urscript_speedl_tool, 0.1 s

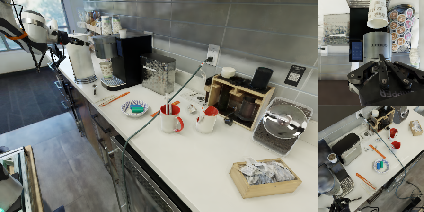R -437 219 1033, 72 35 60, -64 0 77, 0. Camera 515, 1 54 84, 100 -1 0

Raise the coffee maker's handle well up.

speedl(in_tool([-0.006, 0.000, 0.019, 0.00, 0.00, 0.00]), a=5)
rq_move(255)
